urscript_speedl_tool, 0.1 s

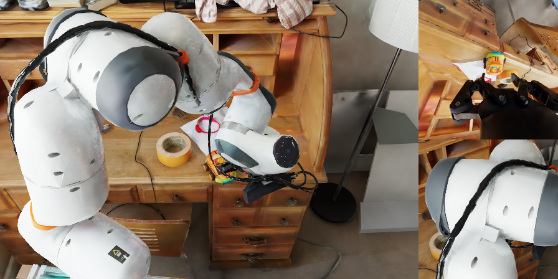R 70 837 681, -27 79 55, -90 1 -44, 71. Camera 957, 0 73 68, 100 0 0

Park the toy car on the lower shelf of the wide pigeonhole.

speedl(in_tool([0.000, 0.000, 0.000, 0.00, 0.00, 0.00]), a=5)
rq_move(41)
